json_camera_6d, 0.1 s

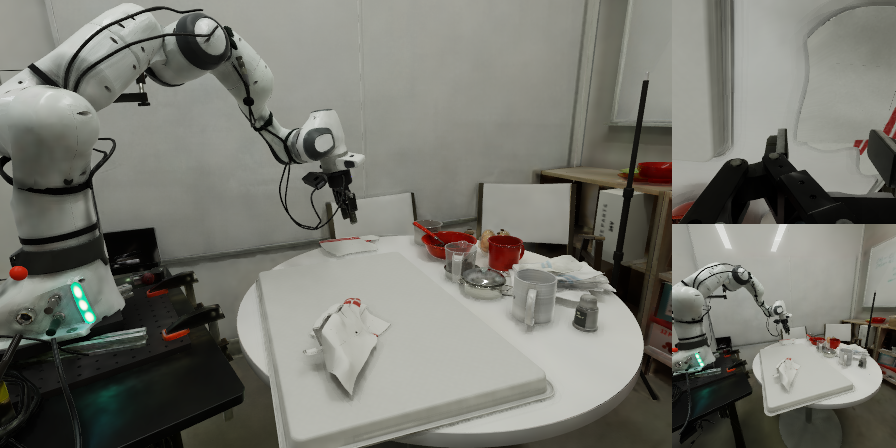R 44 -17 1252, 24 91 34, -36 -24 90, 61. Camera 459, -5 -96 -28
{"arm": {"position": [0.044, -0.017, 1.252], "rotation": [-0.902, 0.340, -0.265, -0.357, -0.244, 0.902], "gripper": 0.061}}

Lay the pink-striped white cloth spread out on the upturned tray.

{"arm": {"position": [0.047, 0.005, 1.266], "rotation": [-0.914, 0.326, -0.240, -0.328, -0.250, 0.911], "gripper": 0.061}}
